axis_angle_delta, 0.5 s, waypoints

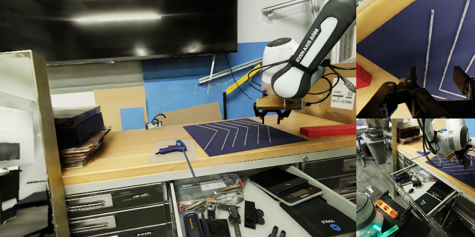R 630 -250 84, 35 -33 -88, 69 72 0, 51. Camera 73 357 298, 92 -31 -23, -33 -94 -7

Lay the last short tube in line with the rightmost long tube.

position: -0.2 0.1 0.2; rotation: -0.44 0.79 0.44 0.3; gripper: 5.1
